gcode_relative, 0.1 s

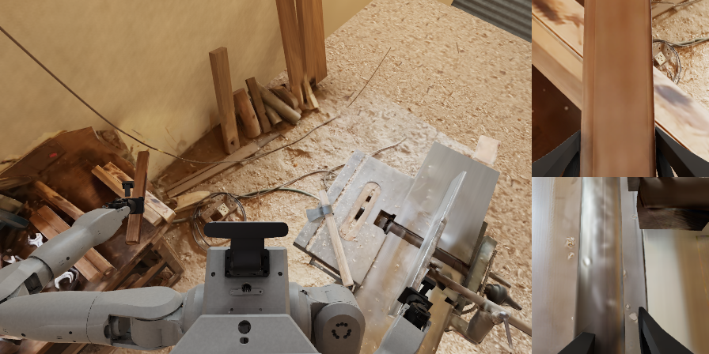R 124 -644 103, 49 -42 -77, -62 -78 3, 26. L 511 497 132, 53 4 -85, 5 -100 -1, 53. Camera -95 -22 1397, 50 -3 -86, -2 -100 3

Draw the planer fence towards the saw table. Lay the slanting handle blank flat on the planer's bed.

T1 G91 G1 X2.0 Y2.7 Z-0.2 A0.0 B0.0 C0.0 S0.0
T2 G91 G1 X-1.9 Y-14.6 Z0.7 A0.0 B0.0 C-2.8 S11.6
